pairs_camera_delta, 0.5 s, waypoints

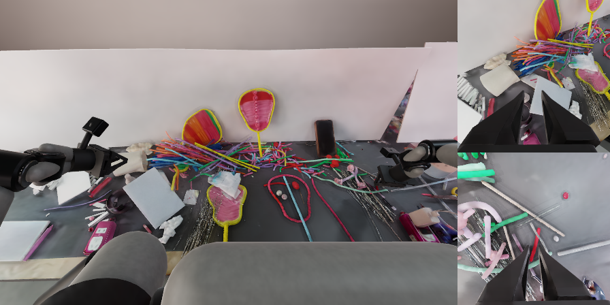R 590 121 675, 4 50 87, 99 10 -10, 16. L -332 20 526, 32 2 95, 91 29 -31, 30. Base. Camera 592, 0 -70 -71

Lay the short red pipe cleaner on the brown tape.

R: position x=-1 y=+6 z=+7 rotation rx=+0.0 ry=+0.0 rz=+0.0 grip=+1 | L: position x=+0 y=+0 z=+0 grip=+1 | base forward=+0 left=+0 turn_left=+0.0
